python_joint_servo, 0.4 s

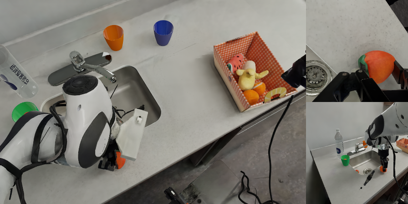R joints 80 58 -80 -140 66 110 -89, 394 -22 36, -22 5 -97, -62 76 18, 46. Camera 197 -2 769, 34 -28 -90, -63 -78 0
arm.servo_j([1.389, 1.005, -1.388, -2.446, 1.147, 1.922, -1.559])
arm.gripper.move(0.046)

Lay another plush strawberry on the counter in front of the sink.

arm.servo_j([1.389, 1.005, -1.388, -2.446, 1.147, 1.919, -1.559])
arm.gripper.move(0.070)
